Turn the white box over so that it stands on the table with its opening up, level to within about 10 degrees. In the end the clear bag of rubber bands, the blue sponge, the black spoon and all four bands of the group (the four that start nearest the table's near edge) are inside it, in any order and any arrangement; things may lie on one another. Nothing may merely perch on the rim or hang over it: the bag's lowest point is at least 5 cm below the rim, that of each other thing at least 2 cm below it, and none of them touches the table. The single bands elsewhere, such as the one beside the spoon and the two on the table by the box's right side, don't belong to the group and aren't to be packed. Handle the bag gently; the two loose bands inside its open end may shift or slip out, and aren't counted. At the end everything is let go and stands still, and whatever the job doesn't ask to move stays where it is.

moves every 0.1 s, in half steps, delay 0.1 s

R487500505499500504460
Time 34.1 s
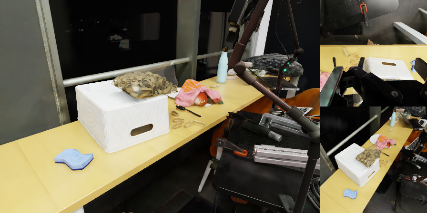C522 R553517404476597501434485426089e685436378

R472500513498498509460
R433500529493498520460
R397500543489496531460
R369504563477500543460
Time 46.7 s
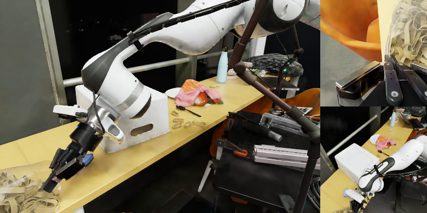C522 R433592345450555433433524570005e564495394

R503510495
R503506497
R502504501
R502502501
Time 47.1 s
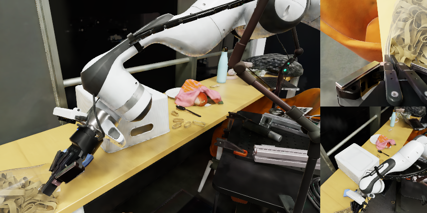C522 R433593344449556434434523571005e564496393

hold
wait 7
R503500503500500500525
R503500505500500500525
R511492510500500500524
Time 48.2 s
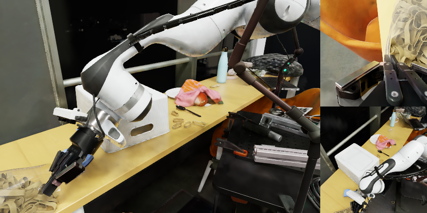C522 R433594346449557435434524572020e564496393

R515476511500498502514
R525452519500498502505
R538434530
R549416540510488506500
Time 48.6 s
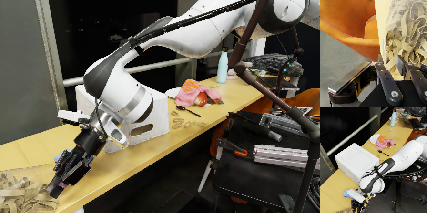C522 R435595348449557435436525573030e564493394

R556404544519480510500
R557400540532470513500
R557404538544462512500
R554418528544462512500
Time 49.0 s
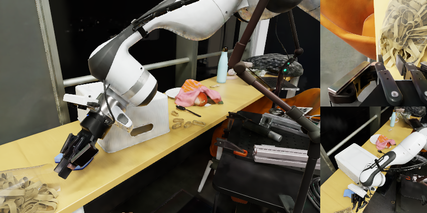C522 R438585357451562439430513570030e566482397

R550430521539464509500
R546446510531470507500
R538458505524476505500
R533468498515482503500
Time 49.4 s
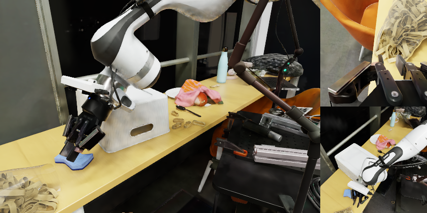C522 R441579361455570445422500562030e569474396

R528472495509486502500
R523474492504488501500
R520474491504488501500
R518474489504488501500
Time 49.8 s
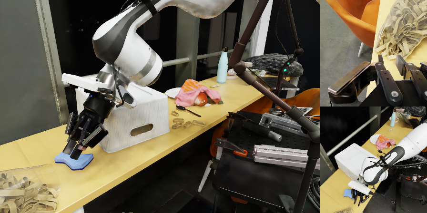C522 R442579362456572446421498561030e570471395

R518472487502488501500
R516474490502490501500
R513482493500494502500
R509492496
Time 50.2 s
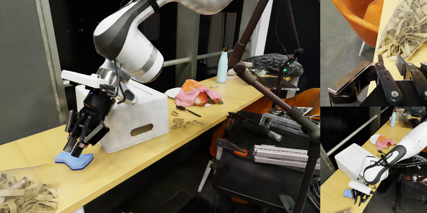C522 R444575360458572445418497558030e571469395

R505500497
R500504498
R498504499
R494502499
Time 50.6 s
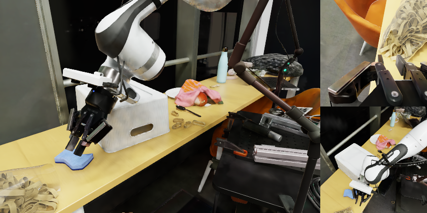C522 R446575360459573445418497557030e572468395

R494500499
R492500502
R492500502
R492500502
R492500502
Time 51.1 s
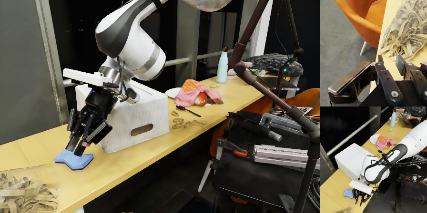C522 R446575360459572444418497557030e572468395

R494502499
R494502499500500502500e498506499
R496504499504496501500e498506499
R496508499507492502500e496508499
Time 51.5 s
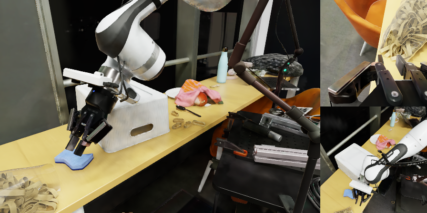C522 R446575360459572444417496556030e572468396

R498512500511488503500e494510501
R500518502515482503500e494514501
R501522504519478504500e493516504
R501526506524472505500e491520506
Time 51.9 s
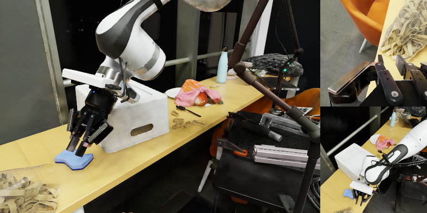C522 R446576360462575446414492550030e571468396

R501530506526468506500e489522507
R502532508528466506500e488524509
R501534512531462507500e488526509
R499536515534460506500e488528509
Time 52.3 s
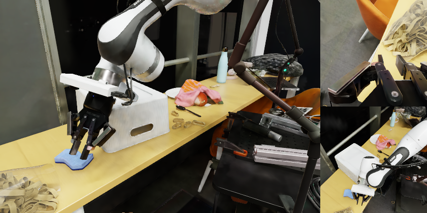C522 R448581362469583453406482529030e570470397

R500536518537456508500e488528509
R498536519537454508500e488530511
R497536523539454507500e488530511
R496534528539452509500e486530512
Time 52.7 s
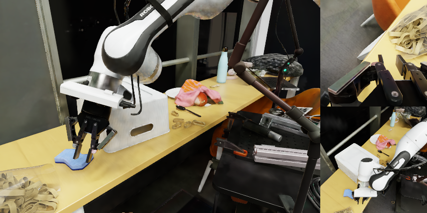C522 R449585365474589462403475506030e569473399

R493534531541452509500e488532511
R492532533541450509500e488532511
R488530536543450508500e488532511
R485528539544450510500e488532511
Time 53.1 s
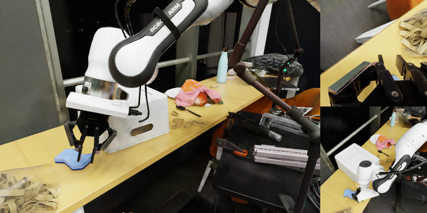C522 R448589371477595478408472472030e568476401

R481524542544452510500e489532513
R479522542544452510500e490532511
R477518541544454510500e490532511
R473516542544456510500e490532509
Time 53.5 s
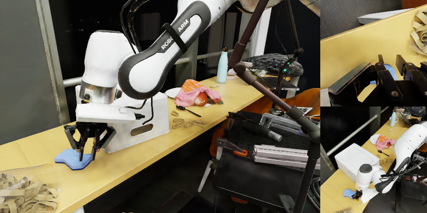C522 R446592377475596492418475449030e567478403

R473512540542458510500e492532508
R470510538541460509500e491530506
R470506536539462509500e491530506
R469504532537464509500e493528506
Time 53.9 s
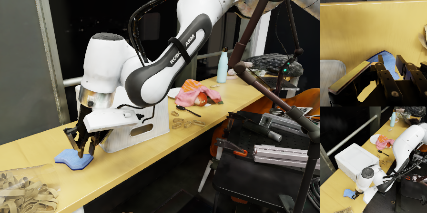C522 R443593383469595507432483429030e566481405

R470502528535468508500e493526504
R471502526533470508500e493526504
R472502521529474507500e494524501
R475502516524478506500e494522499
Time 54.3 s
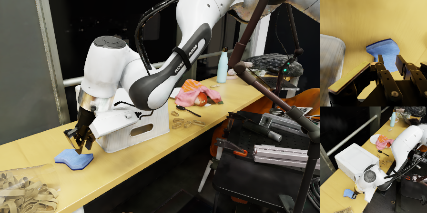C522 R440592388463591516444492417030e566483407

R479502513522480505500e495520497
R482502509517484504500e495518497
R486502501513488503500e495516495
R489504497508492500500e497514495
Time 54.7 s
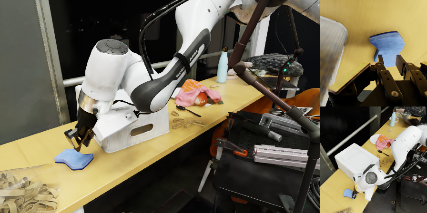C522 R437592391459589520451497413030e566484407

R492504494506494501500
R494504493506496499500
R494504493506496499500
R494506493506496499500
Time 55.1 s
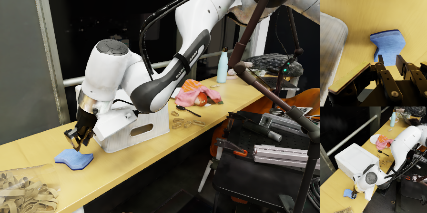C522 R437592391459589521452499412030e566485407

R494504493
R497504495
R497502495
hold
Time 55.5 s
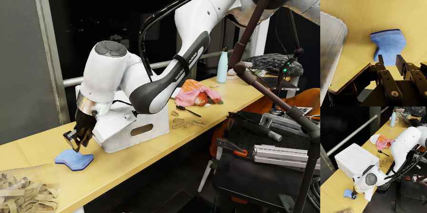C522 R437592390459589522453500412030e565486407

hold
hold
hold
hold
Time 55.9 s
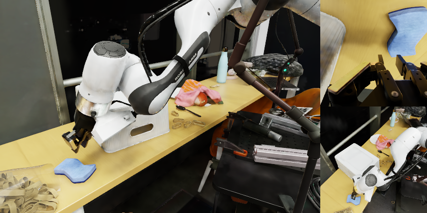C522 R436592390459589522453500412030e565486406

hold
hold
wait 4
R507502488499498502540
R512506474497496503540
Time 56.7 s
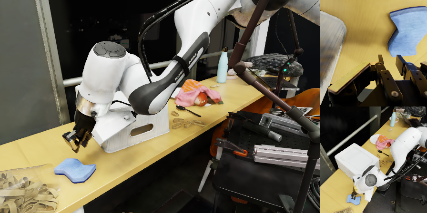C522 R436592390459588522453501412037e565486406

R525514449493490504540
R538522427489486505540
R540530427487486505538
R540534435487488505529
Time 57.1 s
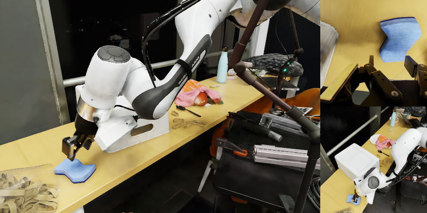C522 R439596382457588518459498409069e565486405

R527534458491494504520
R516536480493498504511
R508534490495500503500
R502534493493500504500
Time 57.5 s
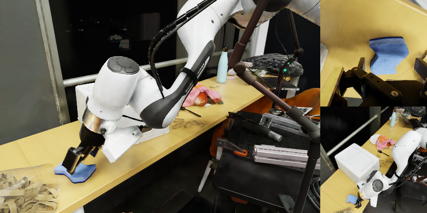C522 R442601377456588515462497408089e565487404

R496528493493502504500
R492524494493502504500
R490516492495502505500
R490508492495502505500
